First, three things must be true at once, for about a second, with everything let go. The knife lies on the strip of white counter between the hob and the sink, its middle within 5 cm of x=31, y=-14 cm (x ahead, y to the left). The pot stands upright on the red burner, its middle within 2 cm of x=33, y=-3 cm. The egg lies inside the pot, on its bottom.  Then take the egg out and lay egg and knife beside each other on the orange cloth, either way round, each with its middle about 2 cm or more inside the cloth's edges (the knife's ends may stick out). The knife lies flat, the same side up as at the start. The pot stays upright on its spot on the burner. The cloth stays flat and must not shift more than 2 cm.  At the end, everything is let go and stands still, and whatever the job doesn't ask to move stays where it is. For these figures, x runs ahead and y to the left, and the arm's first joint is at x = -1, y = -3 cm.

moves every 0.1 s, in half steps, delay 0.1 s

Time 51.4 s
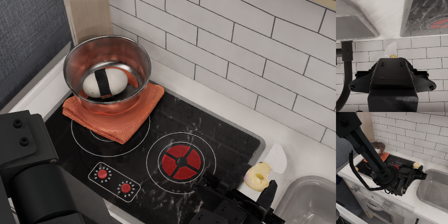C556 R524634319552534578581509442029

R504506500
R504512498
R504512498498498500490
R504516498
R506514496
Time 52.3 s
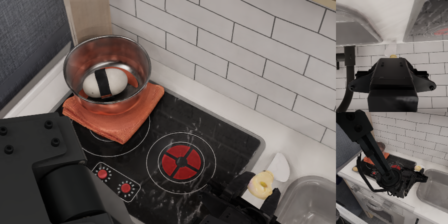C556 R525637318552536577581508442029

R496510496
R496514494496500502490
R495518492
R491520491
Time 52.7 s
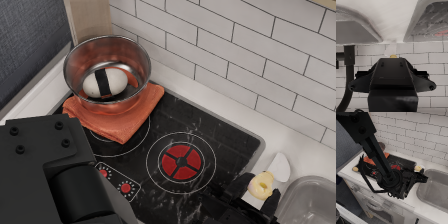C556 R525638318552535578582507443029

R493518492
R493520490496498504490
R491524489494498504490
R491528487494500504490
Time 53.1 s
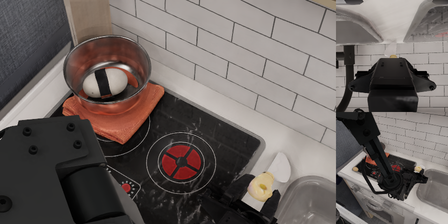C556 R525638318552534578582506443029

R491530487494500506490
R489532487492500507490
R489530487492500507490
R489528487494500506490
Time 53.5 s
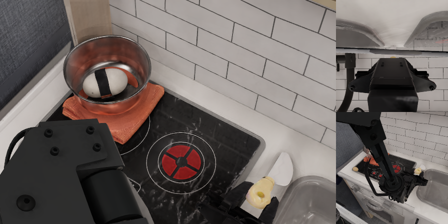C556 R525642317552536578582505443029

R489528489496500506490
R489530489494500506490
R489530487494500506490
R489528489494500506490
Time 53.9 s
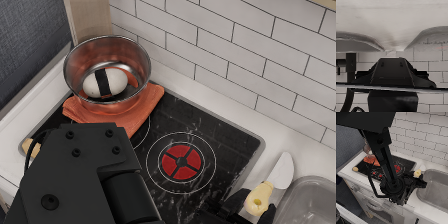C556 R524644316551537577582505443029

R489528491494500506490
R489522493496500506514
R489516493496500504514
R492512495498500504512
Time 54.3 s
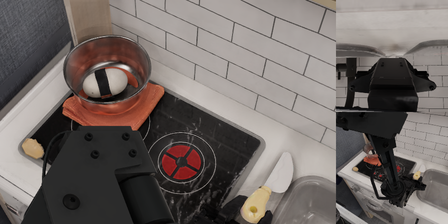C556 R523648315550540577582505443040

R494506496
R496504496
R496504496
R498504496
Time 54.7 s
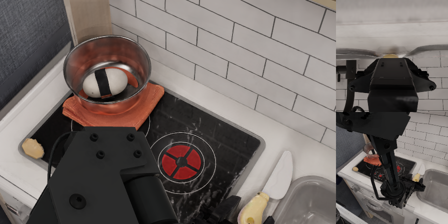C556 R523648315550541576582506443041

R498504498
hold
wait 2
R500488498494506504500
R500476500491512511500
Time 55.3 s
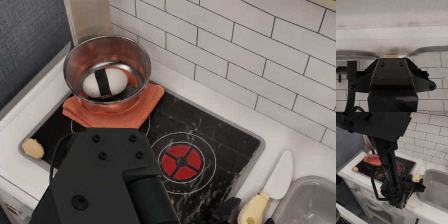C556 R523648314550542576582506443041

R498466498487520519500
R498456502489524519500
R495440514495526516500
R488434527499524516500
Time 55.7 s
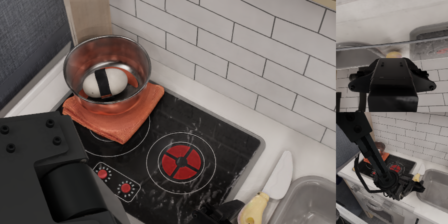C556 R523644312554559560566514426041

R475438542502520520490
R470444552504516522490
R466454561504512522494
R463462563502512524500
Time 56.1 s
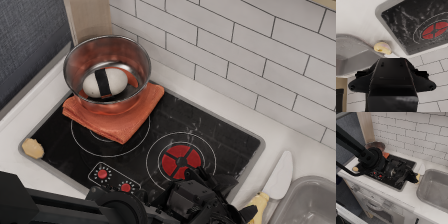C556 R518639316552569551551522417032

R459474563502512528500
R459478563500508528500
R458482559498512528500
R458482557494510525500
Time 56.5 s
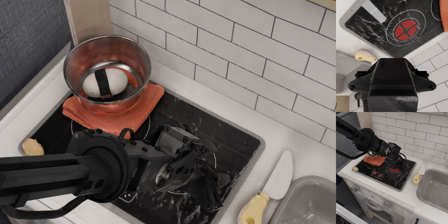C556 R510636326539581543532532411032

R458486557494512529500
R456486559494510529500
R456492555494512529500
R456494553492514531500
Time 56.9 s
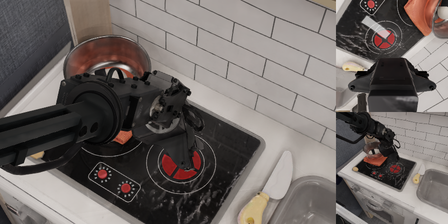C556 R504633334528589537518533407032

R456496551490514531500
R456496551488512529500
R471498534493506517500
R472500532493504515500
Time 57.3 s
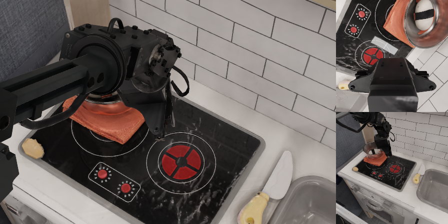C556 R497634342513595528502528404032

R470498528491508519500
R468498532491506517500
R478498524495502510500
R481498519497502508500
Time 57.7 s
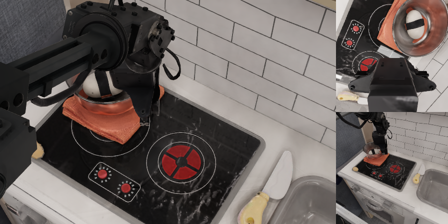C556 R492635347503598521494521402032

R481496517497504510500
R479496520497502510500
R481496517497502508500
R481498517495502508500
